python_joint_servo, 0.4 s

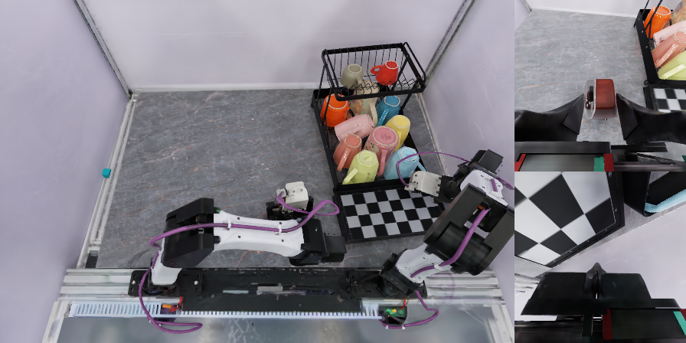R joints -41 86 48 -32 -4 -114, 239 -536 72, 32 -17 -93, 90 -25 35, 0. L joints -85 114 86 -75 -70 -103, 176 -27 151, 93 16 -34, 17 -99 0, 63. Camera -171 20 942, 50 3 -87, 1 -100 -3
right.servo_j([-0.715, 1.497, 0.843, -0.558, -0.071, -1.983])
right.gripper.move(0.000)
left.servo_j([-1.491, 1.989, 1.506, -1.308, -1.221, -1.805])
left.gripper.move(0.063)

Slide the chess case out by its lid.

right.servo_j([-0.720, 1.550, 0.801, -0.444, -0.077, -1.998])
left.servo_j([-1.488, 1.980, 1.503, -1.341, -1.187, -1.798])
left.gripper.move(0.023)
